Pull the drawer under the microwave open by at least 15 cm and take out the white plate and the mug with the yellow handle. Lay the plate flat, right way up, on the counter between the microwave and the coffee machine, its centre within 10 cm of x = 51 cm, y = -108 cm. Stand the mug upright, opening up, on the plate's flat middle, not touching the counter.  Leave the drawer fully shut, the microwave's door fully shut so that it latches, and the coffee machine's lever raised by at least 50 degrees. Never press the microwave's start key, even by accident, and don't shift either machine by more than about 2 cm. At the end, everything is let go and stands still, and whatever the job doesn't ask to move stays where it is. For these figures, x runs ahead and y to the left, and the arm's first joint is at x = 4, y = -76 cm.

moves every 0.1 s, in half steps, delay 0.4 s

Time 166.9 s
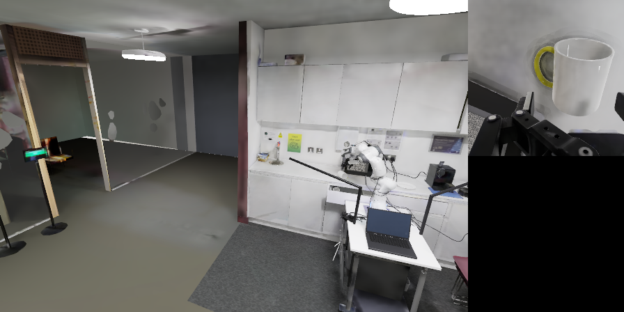C517 R848759937497597524401501484088e836666807

R483502514
R486502512
R489502509
R494500507
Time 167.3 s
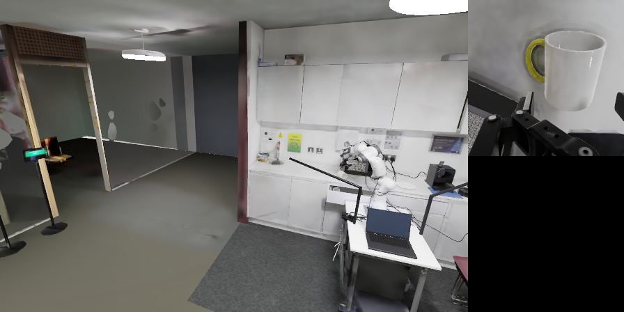C517 R845760939497597524401501483088e836667809

R496500505
hold
hold
hold
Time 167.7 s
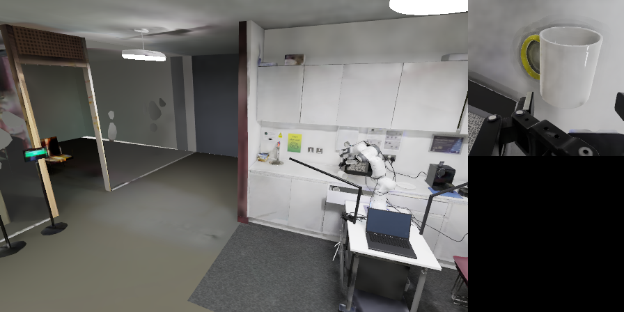C517 R843760940496597524401500483088e836667810

hold
hold
hold
hold
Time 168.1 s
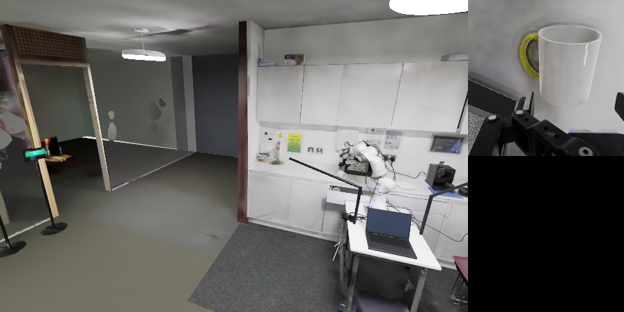C517 R843760941497597524401501484088e836667811

hold
hold
R501528496
R501556496
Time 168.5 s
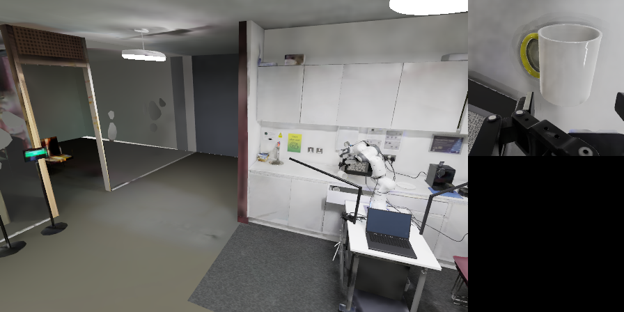C517 R843760941498597524401501485088e836667811

R503576497
R504582499
R504564499
R504554501
R506546502
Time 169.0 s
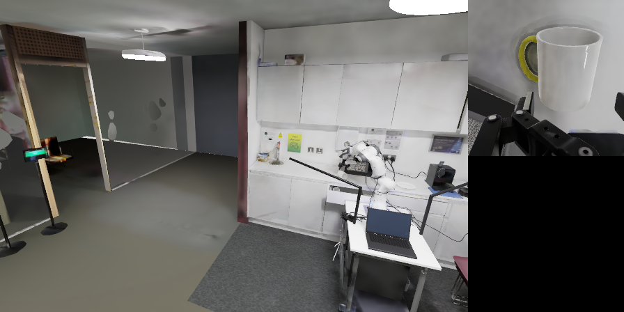C517 R842764941498597522401501485088e836667813

R506542502
R508532500
R508528500
R508526500
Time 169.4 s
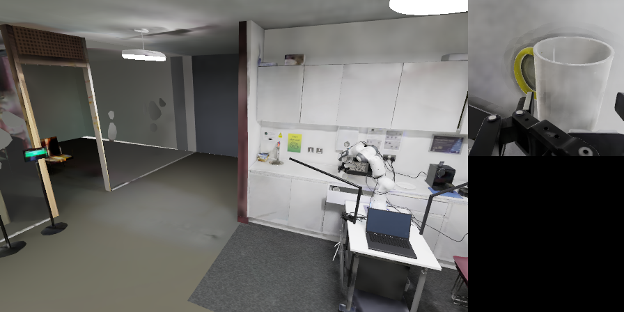C517 R842773941498598521401501486088e836668816

R508528500
R508530500
R508532500
R508530500
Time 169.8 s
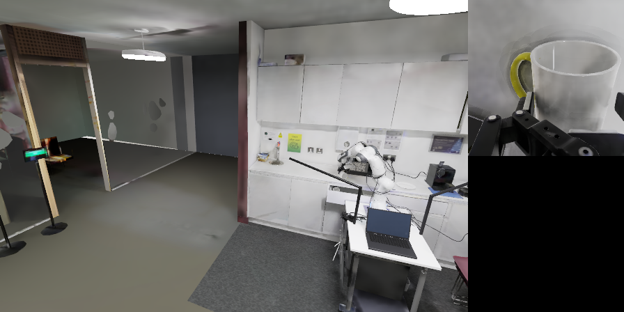C517 R842777941498598521401501486088e835669818

R511524499
R511518499
R511514499
R512512502
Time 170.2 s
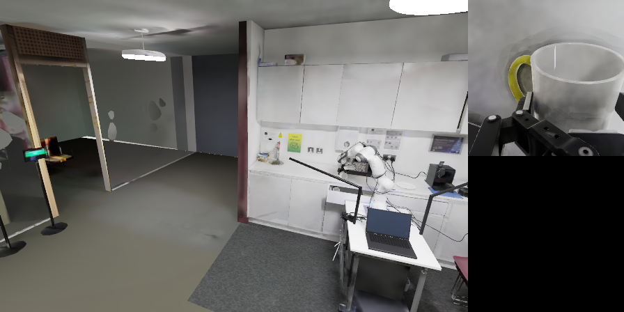C517 R842779941497598521401500486088e835670819

R512512502
R513510500
R508508500
R504504501
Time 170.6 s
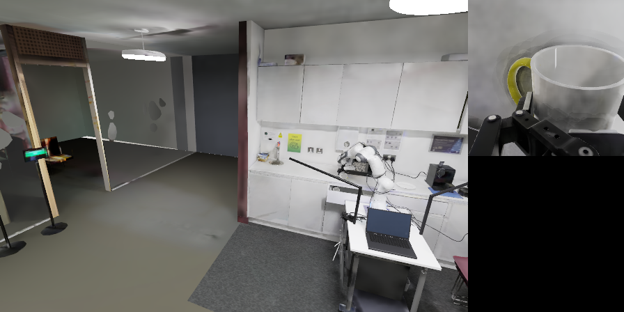C517 R842781941497598521401500486088e835670820

hold
hold
hold
hold
